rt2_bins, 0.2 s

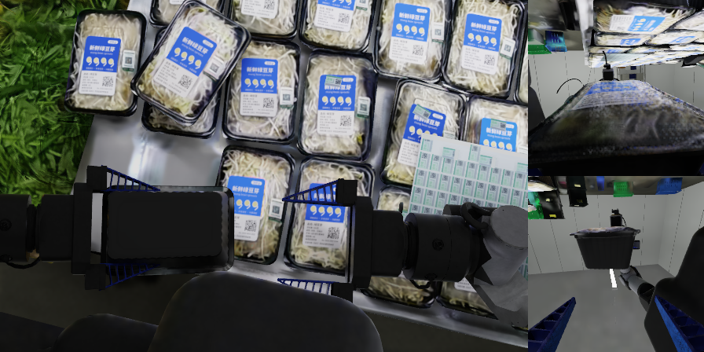R 215 -26 265, -15 99 0, -99 -15 0, 103. L 194 154 234, 23 -93 -29, 97 24 1, 98. Camera 143 -12 1122, 17 4 -98, 21 -98 0

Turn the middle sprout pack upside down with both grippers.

0 128 119 129 128 128 128 0 127 129 126 128 129 131 29
